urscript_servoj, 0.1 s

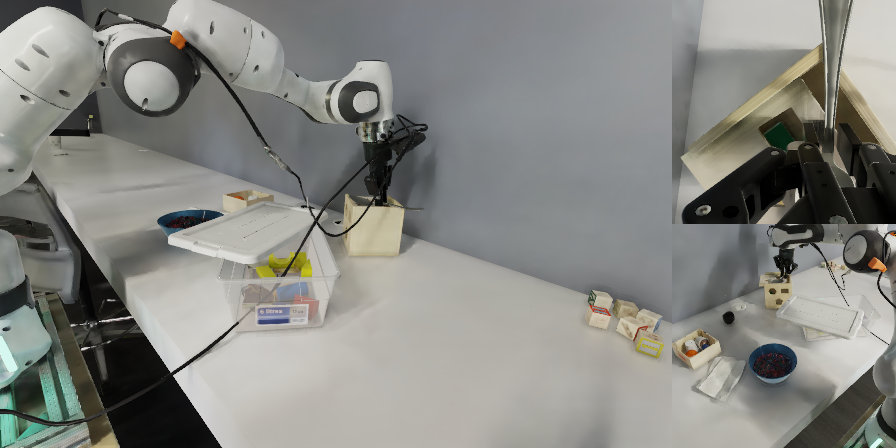R joints -34 45 28 -64 -21 117 -111, 773 -227 148, 19 -4 -98, -95 -25 -18, 22. Camera 60 -749 367, 68 66 -32, 71 -71 6
servoj([-0.5916, 0.7831, 0.4920, -1.1147, -0.3691, 2.0436, -1.9360])
rq_move(193)

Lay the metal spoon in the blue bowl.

servoj([-0.5916, 0.7831, 0.4923, -1.1143, -0.3693, 2.0420, -1.9359])
rq_move(198)
